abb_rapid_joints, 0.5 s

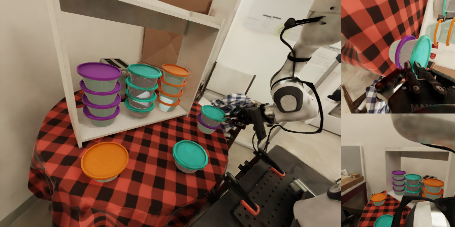R joints -19 39 -26 -136 115 120 -72, 419 -263 117, 73 22 -65, 62 19 76, 13. Camera 178 415 494, 57 -61 -56, -59 -77 24
MoveAbsJ [-18.6,39.2,-25.9,-135.9,114.8,120.2,-72.2], vmax, fine, tool0;
g_MoveTo 13.2;

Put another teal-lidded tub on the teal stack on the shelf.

MoveAbsJ [-17.8,33.6,-27.1,-138.7,111.9,122.2,-70.2], vmax, fine, tool0;
g_MoveTo 0.1;
